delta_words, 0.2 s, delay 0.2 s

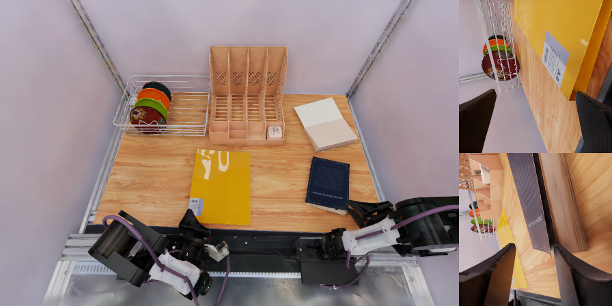R 433 788 241, -27 39 88, 27 91 -32, 43. L -140 787 194, 21 33 92, -3 94 -33, 82. Camera 855, -1 86 51, 100 1 0

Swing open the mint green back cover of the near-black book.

R left 7 up 4 away 2 ccw 1 tipright 2 close 1 L right 0 open 1
